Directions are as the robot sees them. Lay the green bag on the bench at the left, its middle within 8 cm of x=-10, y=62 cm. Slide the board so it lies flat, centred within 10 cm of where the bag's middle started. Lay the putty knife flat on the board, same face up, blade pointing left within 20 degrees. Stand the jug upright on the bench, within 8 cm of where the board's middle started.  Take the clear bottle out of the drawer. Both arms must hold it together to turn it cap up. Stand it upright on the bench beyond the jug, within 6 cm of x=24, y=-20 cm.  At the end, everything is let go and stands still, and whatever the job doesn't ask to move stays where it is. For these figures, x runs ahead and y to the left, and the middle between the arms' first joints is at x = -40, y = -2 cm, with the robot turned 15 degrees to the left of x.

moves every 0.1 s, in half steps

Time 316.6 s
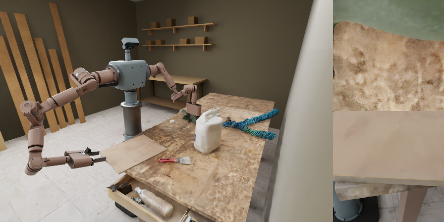C520 R395657479565534568572500431082e314588471 L556662613500600499567500426082e533607674

R496502495 L559500574
L545498558
L532494544e503500527
L505472512e499500497
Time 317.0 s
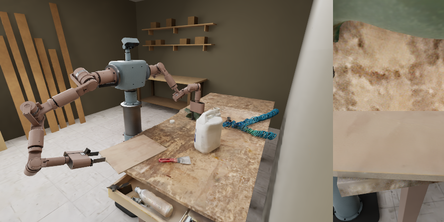C520 R394658478565534568572500431081e314589472 L566661626500600500567500426082e536605683

Re496512511 L480452486
Re497514512 L475426476
L476406474
L484424479
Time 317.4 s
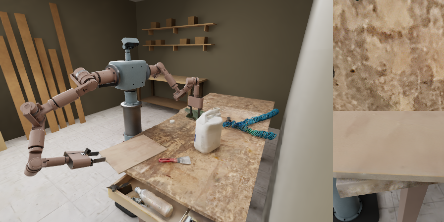C520 R394658478565534568572500431082e314591473 L561647623500600501568501427082e538602677

L491452488e503488471
L496478495e497498485
L498496496
hold
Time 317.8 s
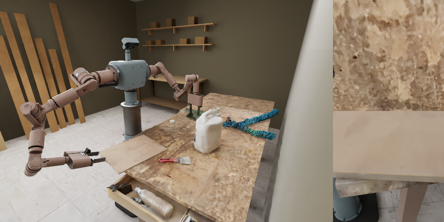C520 R394658478565534568572500431082e314591473 L560641622500600500568500426082e538600673

hold
hold
R500504500
R500510500
R505516503
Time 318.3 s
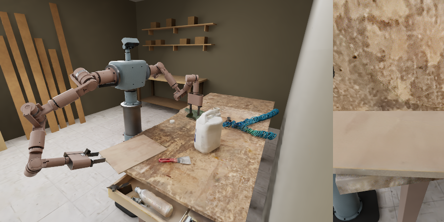C520 R394659478565534568572500431082e314592474 L560641621500600500568500426082e538600673

R512518507
R522510513
R529502517
R535500523
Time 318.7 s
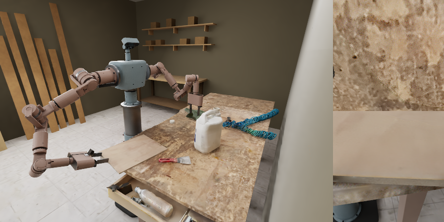C520 R399661481565534568572500431081e315594475 L560641621500600500568500426082e538600673

R540500526
R549498531
R554498534
R558498536e507528520
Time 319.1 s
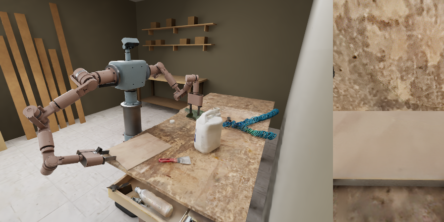C520 R408661486565534568572500430081e315596476 L560641621500600500568500426082e538600673

R559498537e510532522
R563498539
R563500539
R561500538
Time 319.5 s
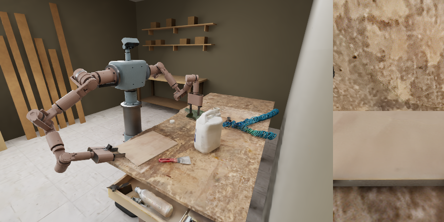C520 R422661496565534568572501430081e319603479 L560641621500600500568500426082e538600673

R561498538
R563498539
R563498539
R563498539e532536521
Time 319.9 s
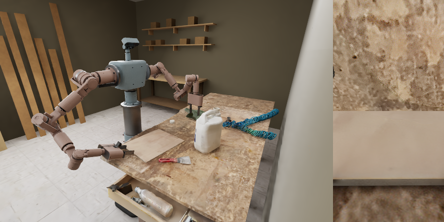C520 R435661504565534568572501430081e325608481 L560641621500600500568500426082e538600673

R563498539e535538523
R563500539
R564498537
R564498537
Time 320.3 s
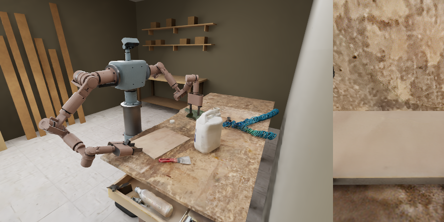C520 R447661512565534568572501430081e333615485 L560641621500600500568500426082e538600673

R563498539
R563496539
R564496537
R566496538
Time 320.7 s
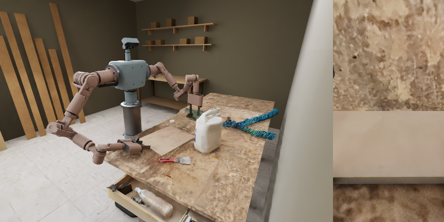C520 R460661520565534568572501430081e342619488 L560641621500600500568500426082e538600673

R565496540e551528527
R559498537e550526529
R556498535
R538496522
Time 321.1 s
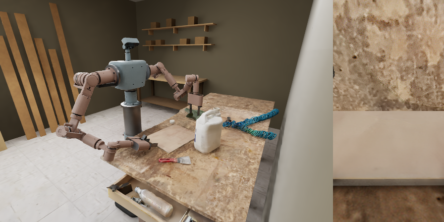C520 R472661527565534568572500430081e351624492 L560641621500600500568500426082e538600673

R520496509
R504498500
R498498496
R498498496
